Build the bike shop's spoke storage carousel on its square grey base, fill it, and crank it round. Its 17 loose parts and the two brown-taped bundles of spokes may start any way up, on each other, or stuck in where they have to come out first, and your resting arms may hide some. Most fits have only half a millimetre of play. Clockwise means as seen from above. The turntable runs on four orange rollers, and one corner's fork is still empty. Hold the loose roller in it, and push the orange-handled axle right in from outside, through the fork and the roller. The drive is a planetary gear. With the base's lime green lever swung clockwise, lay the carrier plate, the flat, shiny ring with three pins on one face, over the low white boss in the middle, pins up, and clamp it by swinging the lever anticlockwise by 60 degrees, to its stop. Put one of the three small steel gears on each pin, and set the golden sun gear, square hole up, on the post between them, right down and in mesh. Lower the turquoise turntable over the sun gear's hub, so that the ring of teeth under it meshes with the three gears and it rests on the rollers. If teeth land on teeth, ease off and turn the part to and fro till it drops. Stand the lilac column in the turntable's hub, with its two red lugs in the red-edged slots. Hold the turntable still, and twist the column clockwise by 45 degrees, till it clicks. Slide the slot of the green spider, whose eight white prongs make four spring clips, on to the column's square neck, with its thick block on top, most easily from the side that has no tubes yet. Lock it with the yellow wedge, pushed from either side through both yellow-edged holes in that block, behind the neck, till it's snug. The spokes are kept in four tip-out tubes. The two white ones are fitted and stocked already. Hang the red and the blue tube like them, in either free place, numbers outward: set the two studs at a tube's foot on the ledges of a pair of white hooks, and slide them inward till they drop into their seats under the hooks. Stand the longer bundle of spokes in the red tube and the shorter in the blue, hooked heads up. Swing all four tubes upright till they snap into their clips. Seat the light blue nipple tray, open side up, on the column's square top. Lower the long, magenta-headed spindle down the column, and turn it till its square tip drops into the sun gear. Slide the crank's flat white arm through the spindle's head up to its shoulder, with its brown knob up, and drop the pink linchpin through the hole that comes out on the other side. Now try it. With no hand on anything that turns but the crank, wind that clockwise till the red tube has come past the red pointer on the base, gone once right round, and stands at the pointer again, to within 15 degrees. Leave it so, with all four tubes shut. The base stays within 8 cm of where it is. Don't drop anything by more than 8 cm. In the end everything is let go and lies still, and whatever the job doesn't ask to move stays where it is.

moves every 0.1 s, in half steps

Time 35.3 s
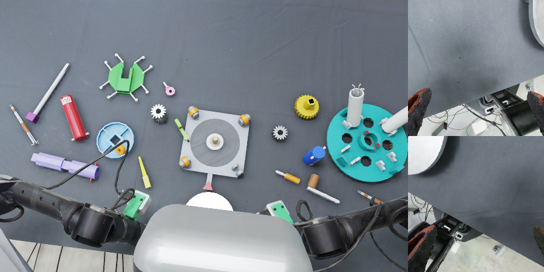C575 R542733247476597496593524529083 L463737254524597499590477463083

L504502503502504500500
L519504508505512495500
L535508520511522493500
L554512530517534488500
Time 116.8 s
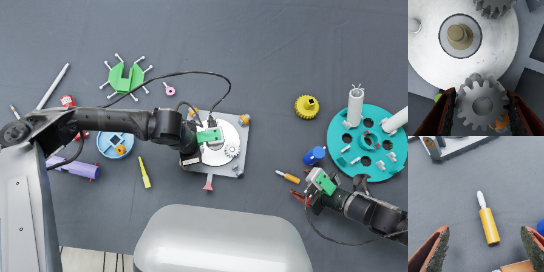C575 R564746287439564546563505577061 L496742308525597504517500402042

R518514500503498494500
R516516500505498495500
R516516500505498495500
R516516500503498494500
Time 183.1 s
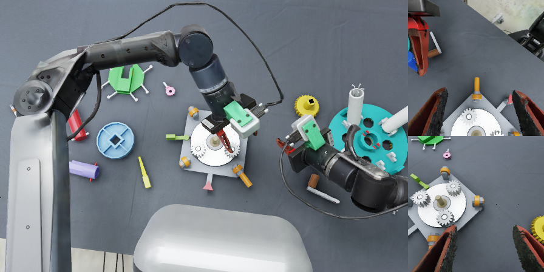C575 R549706308453563562581502559047 L522692299541572444419500441056

hold
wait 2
L498500502500498502500
L493502507497492504500
L486506514495486505500
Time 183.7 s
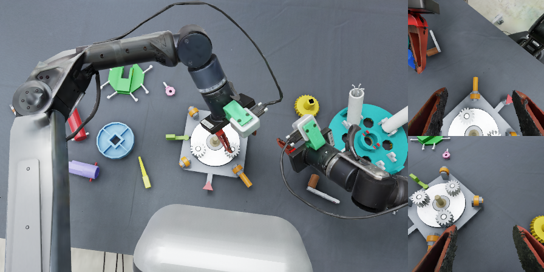C575 R549706308453563562581502559047 L521692300541572444420498439056

L479512523491480509500
L469516528487474512500
L464518535486468514500
L453522544482460518500
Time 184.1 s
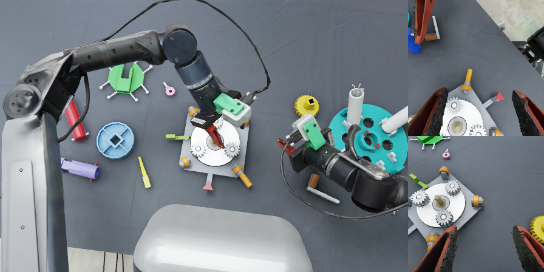C575 R549706308453563562581502559047 L516694303544570445432487428056

L444528549478456521500
L436534550477452523500
L427538549473446523500
L417540550471444526500
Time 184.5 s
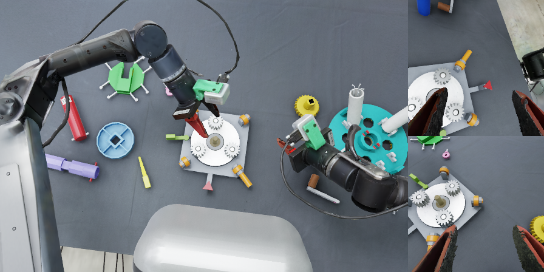C575 R549706308453563562581502559047 L505700311551569448462464415056

L410542551469440528500
L403546548467438528500
L394548543465436528500
L386552540461434531500
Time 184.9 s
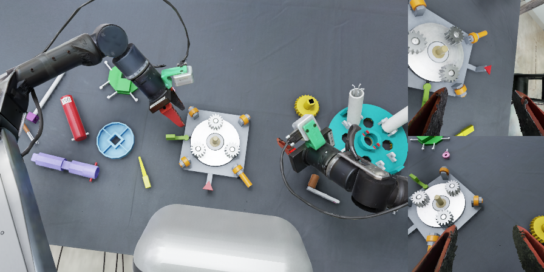C575 R549706308453563562581502559047 L488708319557568454507440420056

L381552535461432531500
L376554527459432531500
L371554520457430529500
L367554514457430529500
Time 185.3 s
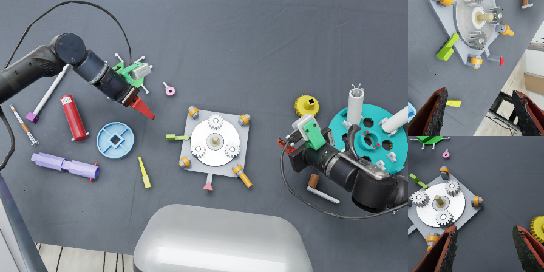C575 R549706308453563562581502559047 L463719324563569463557427461056

L364552507457430529500
L363550501457430529500
L362546493457432529500
L363544484459434529500
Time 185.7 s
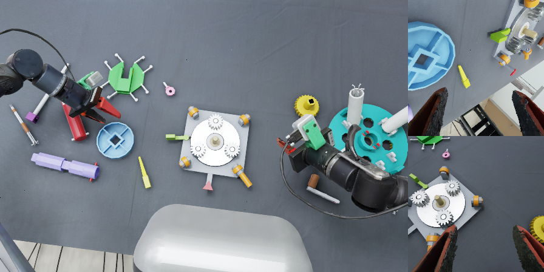C575 R549706308453563562581502559047 L442727323564571471576435509056

L366540478459434527500
L370536474461436525500
L374532471462438523500
L379528466466442522500
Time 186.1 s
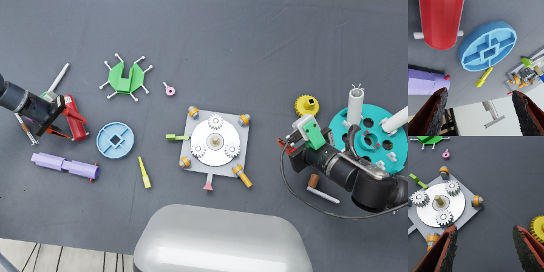C575 R549706308453563562581502559047 L419733319563575478570458558056

L387524463468446520500
L395520462470450520500
L403516465472452518500
L413512466476458515500
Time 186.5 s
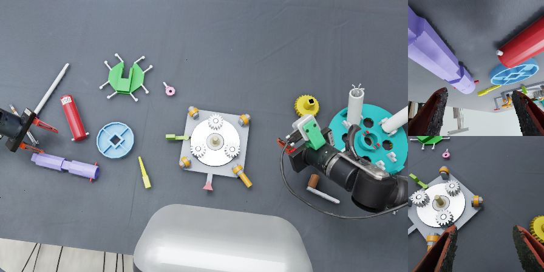C575 R549706308453563562581502559047 L398738311560579484545484588056

L423510467479464513500
L436508472483468512500
L449506476485474510500
L462504483491482507500
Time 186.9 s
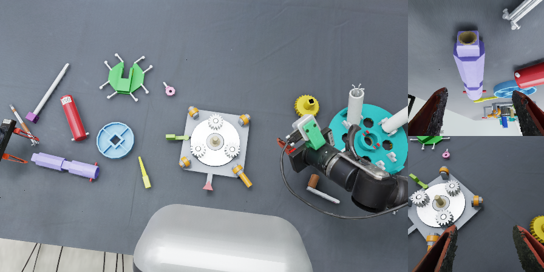C575 R549706308453563562581502559047 L387739305557581486527497596056

L475502491495490505500
L485502496
L492502501
L494502501
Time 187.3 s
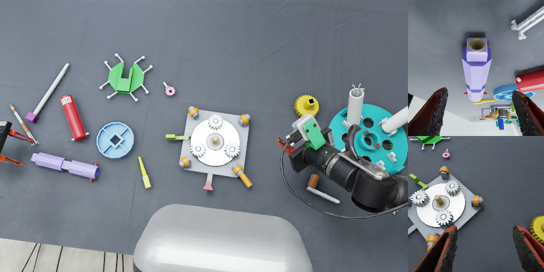C575 R549706308453563562581502559047 L385739305557581486525499597056

hold
hold
hold
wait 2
R505504505498502500500
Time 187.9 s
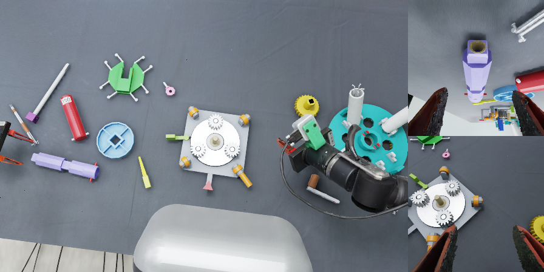C575 R549706308453563562581502559047 L385739305556581486524499597056

R515516522494508497500
R525534543487516495500
R534550564481526492500
R537560574475532493500
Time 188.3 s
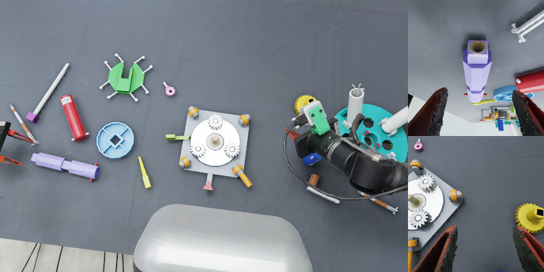C575 R556712316464570562587503549047 L385739305556581486524500597056

R540566578471536491500
R542568578469538492500
R537566572467540492500
R532560563467540494500
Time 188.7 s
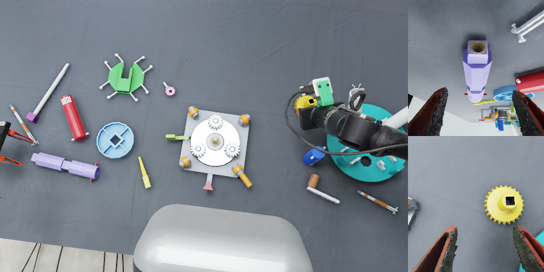C575 R569727332488586549598504517047 L385739305556581486524500597056

R524552551467538494500
R517544540469536496500
R508536529473532497500
R500528520477526497500
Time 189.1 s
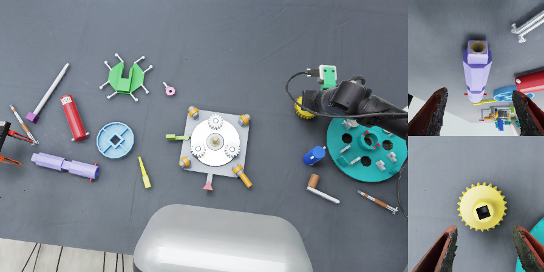C575 R576736338501595532600501491047 L385739305556581486524500597056

R495520513484520498500
R491510509490512499500
R491504505
R490500503
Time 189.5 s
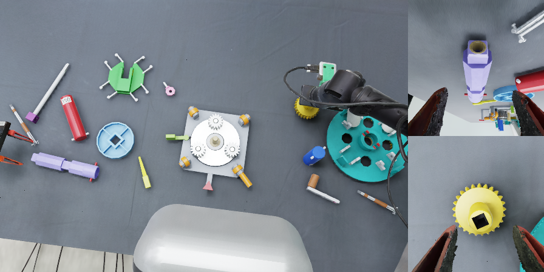C575 R576738340505597526599500484047 L385739305556581486524500597056

R492500501
R494500499
R494500499
R494500501
R496500500
hold
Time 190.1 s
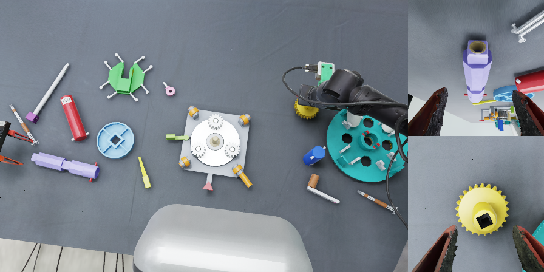C575 R575738340504597525599500484047 L385739305556581486524500597056

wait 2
L500504500
L500508500
L502510502
L504510502
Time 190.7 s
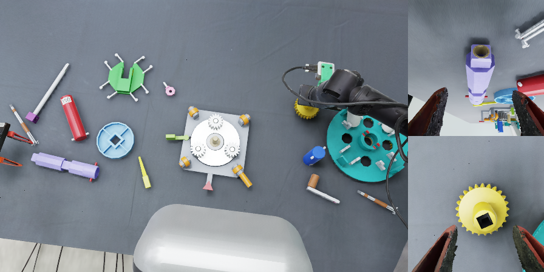C575 R575738340504597525599500484047 L384740304556582486523501597056

L506510503
L504510503
L504512503
L504512503
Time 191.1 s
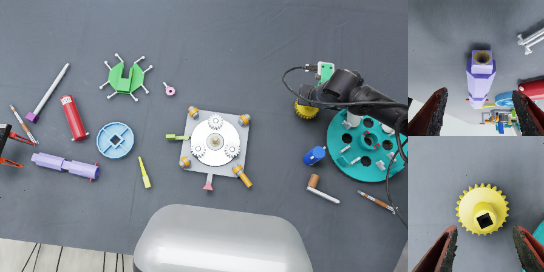C575 R575738340504597525599500484047 L384742304556582486524501597056

L504512503
L505510505
L507508505
L507504505
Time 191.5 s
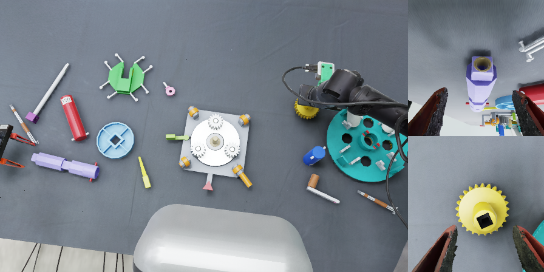C575 R575738340504597525599500484047 L384744304556582485524501597056

L507502505
L504500503
L504500503
L504500503
L504500503
L504500502
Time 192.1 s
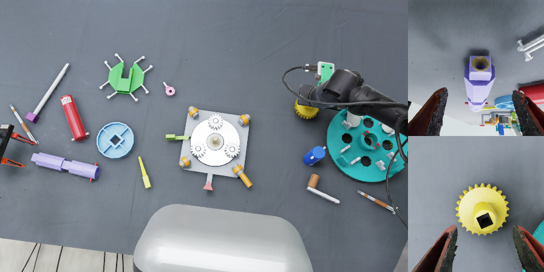C575 R575738340504597525599500484047 L384744304556582486524500597056

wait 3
R500506502
R500512504
R500516504
R497518504
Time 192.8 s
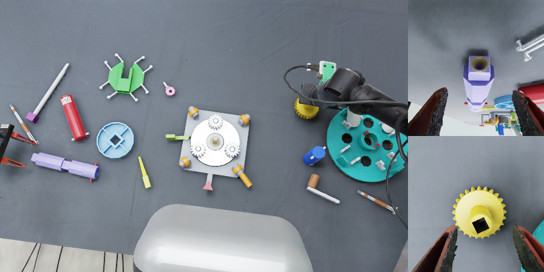C575 R576739341505597525598500482047 L384744304556582486524500597056

R494520503
R494518503500496500500
R496516502
R496514502
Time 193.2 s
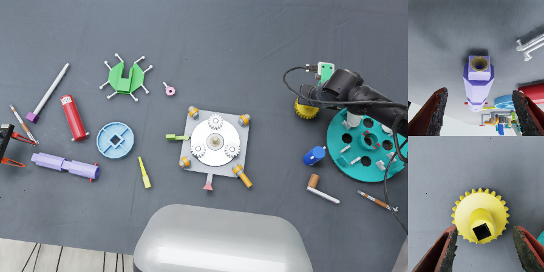C575 R576741341504597525599500483047 L384744304556582486524500597056

R496512502
R494512503
R496514502
R496514502
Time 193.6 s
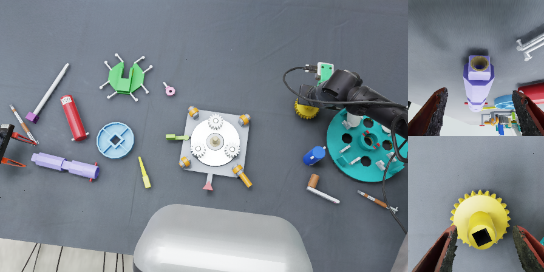C575 R576742342504597525599500483047 L384744304556582486524500597056

R496514500
R496512502
R496512502
R496512502
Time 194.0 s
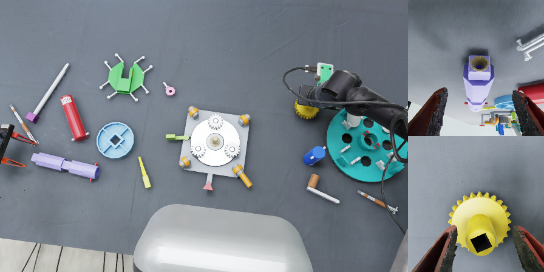C575 R576744342504597525599500483047 L384744304556582486524500597056

R494514503
R494512503
R494510501
R496506500
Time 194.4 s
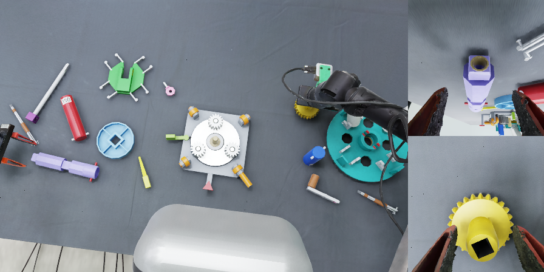C575 R576745342504597525599500483047 L384744304556582486524500597056

R496504500
R496504500
R496504500
R496504500
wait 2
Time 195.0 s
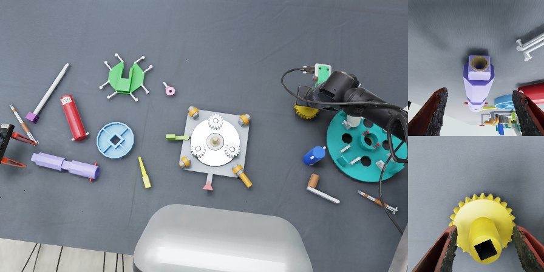C575 R575746342504597525599500484047 L384744304556582486524500597056

hold
hold
R502500500500498500464
R502500500500498500464
R502500500500500500477
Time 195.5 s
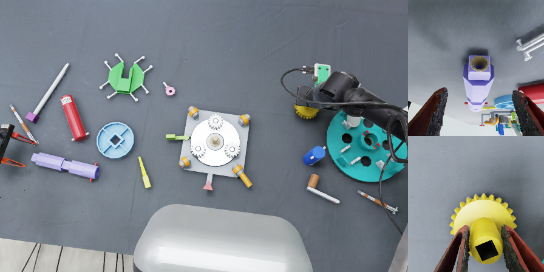C575 R575746343504597526599500485026 L384744304556582486524500597056

R502500498500500500486
R502500500500500500486
R502500500500500500486
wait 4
R500454500
R500410500
R503374506
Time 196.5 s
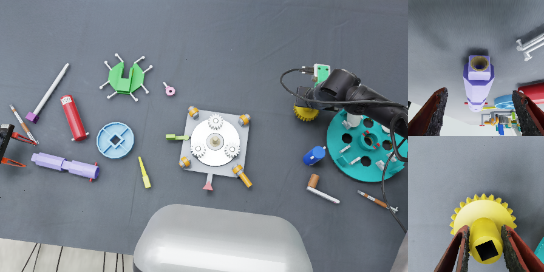C575 R574742340503597522599500486026 L384744304556582486524500597056

R510358519506502499490
R510406515
R507454511
R504486503
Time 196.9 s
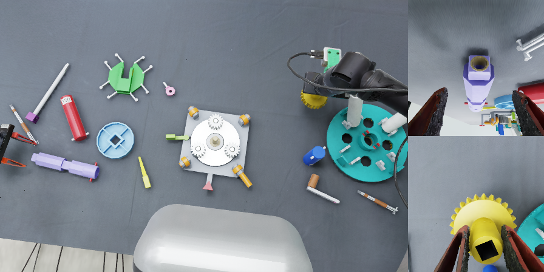C575 R574724342503597525599501486026 L384744304556582486524500597056

R504494500
R506494501
R506494501
R504494502
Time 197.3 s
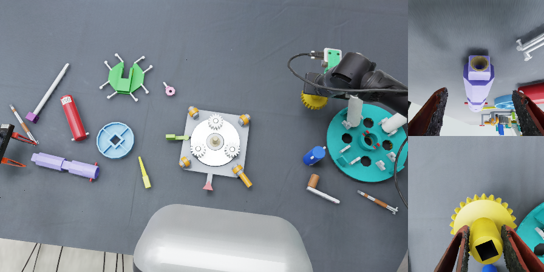C575 R575725342503597525599500485026 L384744304556582486524500597056

R502494502
R500494502
R500496502
hold
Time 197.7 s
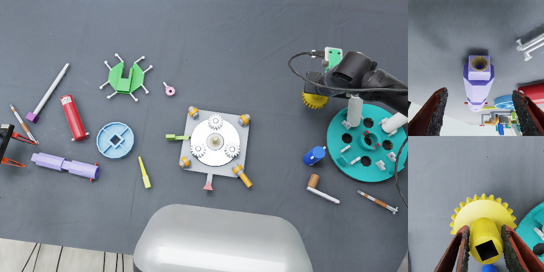C575 R575724342503597525599500485026 L384744304556582486524500597056

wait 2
R459506493500488498490
R355518469498462498490
R235530428498430498490
R273528437498442502490
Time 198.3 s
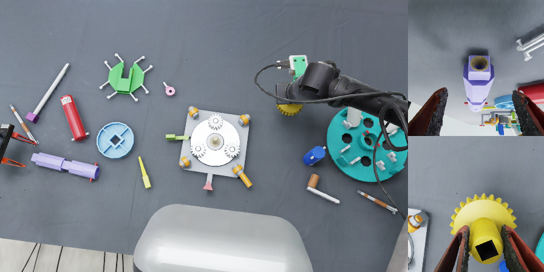C575 R550726335499597525600498510026 L384744304556582486524500597056

R251524405497436504490
R273514387500438502490
R297506388503444506490
R370506425499466506490
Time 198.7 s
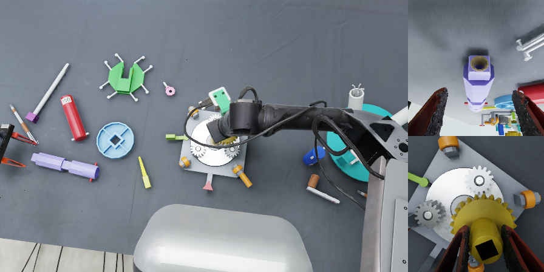C575 R515728319489597523591500542026 L384744304556582486524500597056

R461504477500490502490
R502504504
R500504504
hold
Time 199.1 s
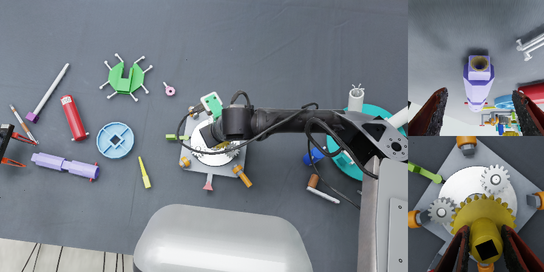C575 R511728316488597523589500545026 L384744304556582486524500597056

hold
R498502498
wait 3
R498504500
R496506498
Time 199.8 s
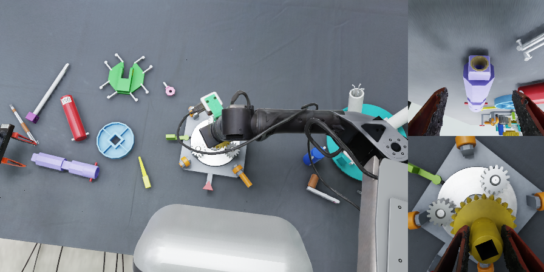C575 R511729316488597523589500545026 L384744304556582486524500597056

R496508498
R494506499
R492506499
R490506499
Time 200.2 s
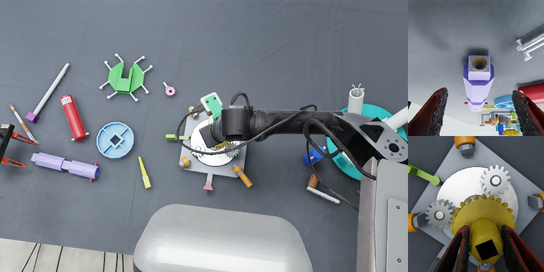C575 R510730316488597523589500545026 L384744304556582486524500597056

R492504497
R494502499
R496500498
R496500498
R496500498
R496500498
R496500498
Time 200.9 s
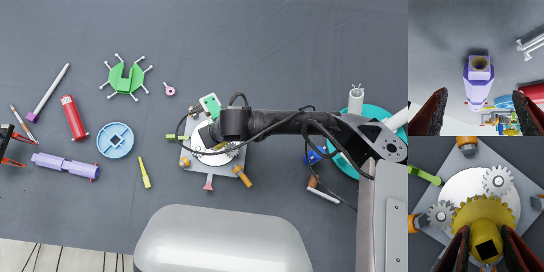C575 R510730316488597523589500545026 L384744304556582486524500597056

hold
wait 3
R498500500
R494502501
R494502501502502500490
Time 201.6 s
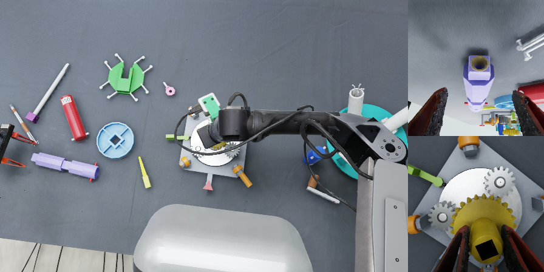C575 R509731316488596523589500545026 L384744304556582486524500597056

R496502500
hold
R500502500
R500504500
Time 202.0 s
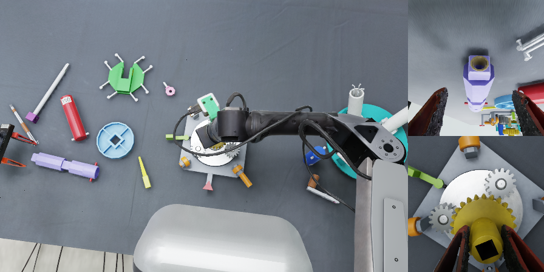C575 R508731316488596524590500545026 L384744304556582486524500597056

R500506498
R500508500
R502508498
R504508498498500498490
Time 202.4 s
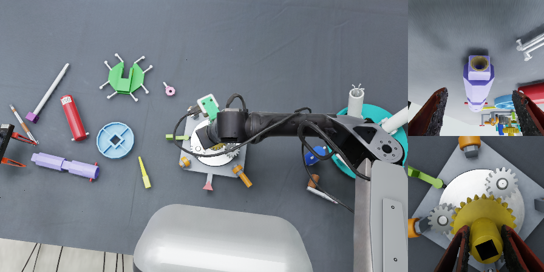C575 R508732316488596524590500544026 L384744304556582486524500597056

R506506497
R503506496
R501506494496500500490
R501508492
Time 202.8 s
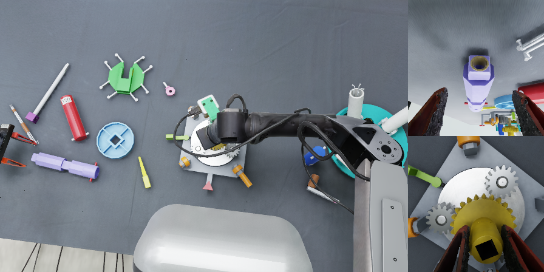C575 R509733316489597524590500544026 L384744304556582486524500597056

R503506492
R503506494
R505508495496502498490
R505510495
R503512496
R503514496
R503514496
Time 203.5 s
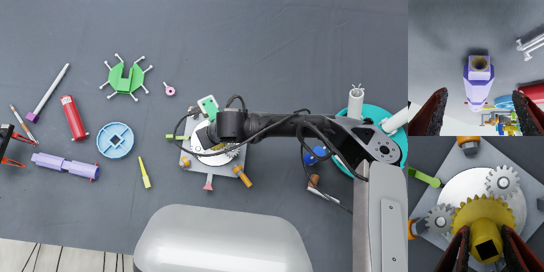C575 R508734316489597523590500544026 L384744304556582486524500597056

R503512496498500500490
R503512496
R503512496
R504512498
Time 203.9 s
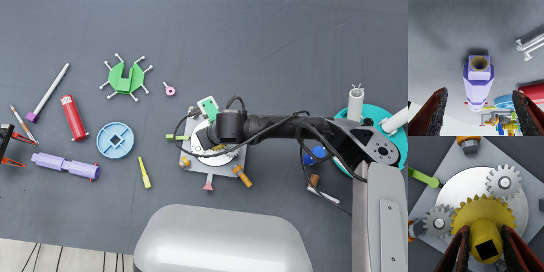C575 R508736316489597523590500544026 L384744304556582486524500597056

R504512498500500500490
R504512498
R504510498
R504510498
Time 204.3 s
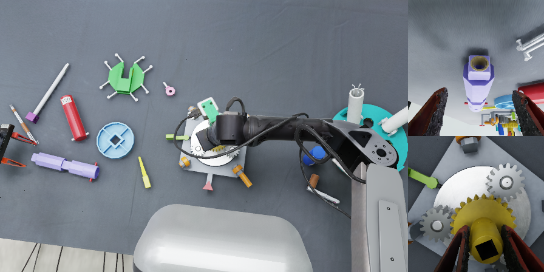C575 R508737316489596524590500544026 L384744304556582486524500597056

R504510500
R502512500
R502510500
R502510500
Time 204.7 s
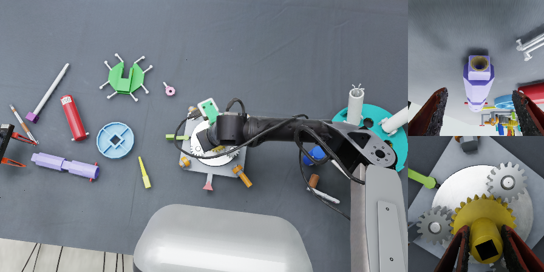C575 R508739316489597523590500544026 L384744304556582486524500597056

R500510500
R500510500500500500490
R500510500
R500508500
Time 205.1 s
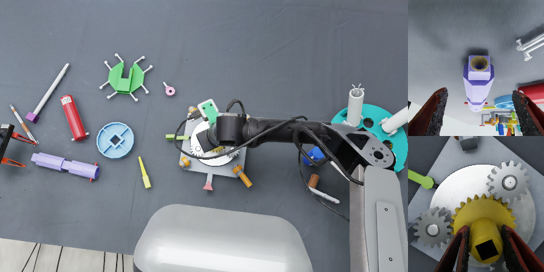C575 R508741316489597523590500544026 L384744304556582486524500597056

R502508498
R502508498
R503508496
R504506498
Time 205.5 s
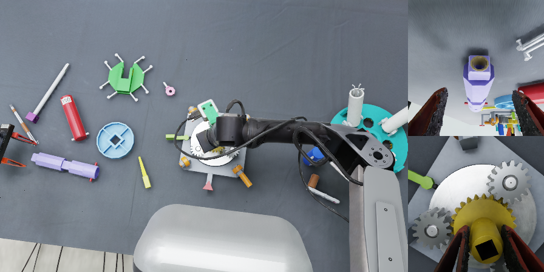C575 R508741316489596524590500544026 L384744304556582486524500597056

R505510495498500500490
R505512495
R505514491496502498490
R505514491
R505514491
R505514491
R505510493
R503508496498500500490
R504506498
R504506498
R504504498
R502502500
R502498502500500500490
